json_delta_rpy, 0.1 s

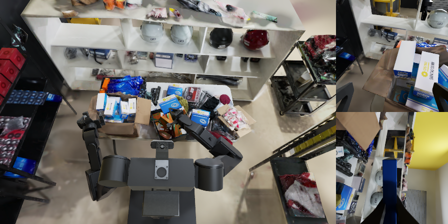R 458 -40 378, 74 65 -15, 10 12 99, 9. L 381 446 406, 91 26 -32, 28 -96 1, 99. Camera -174 -9 1439, 50 -1 -87, 2 -100 2

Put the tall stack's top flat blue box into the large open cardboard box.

{"right": {"position": {"x": -0.1, "y": 9.4, "z": 0.6}, "rotation": {"roll": -0.1, "pitch": 0.2, "yaw": 0.6}, "grip": 0.00}, "left": {"position": {"x": -1.2, "y": 9.7, "z": 0.2}, "rotation": {"roll": -0.1, "pitch": 0.1, "yaw": 0.5}}}
